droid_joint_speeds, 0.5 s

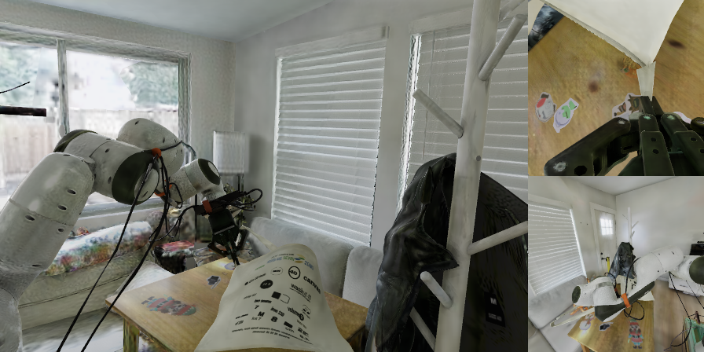R joints 0 31 34 -86 -51 79 -11, 590 107 108, -7 -72 -69, -80 46 -39, 3. Camera 6 -715 506, 63 77 -14, 78 -63 4

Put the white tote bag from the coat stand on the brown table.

[0.15, 0.24, -0.05, 0.21, -0.04, -0.07, -0.03, 1.00]
